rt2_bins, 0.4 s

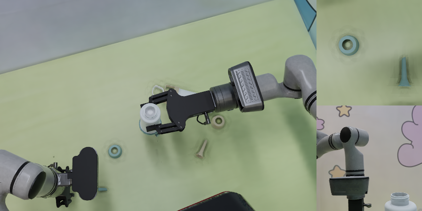R 323 -22 210, 14 99 -1, 99 -14 1, 42. L 274 209 54, 0 -4 -100, -94 35 -1, 25. Camera 125 43 1007, 26 -11 -96, -39 -92 0

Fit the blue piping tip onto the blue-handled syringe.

0 128 128 128 128 128 128 255 118 105 116 128 128 128 156
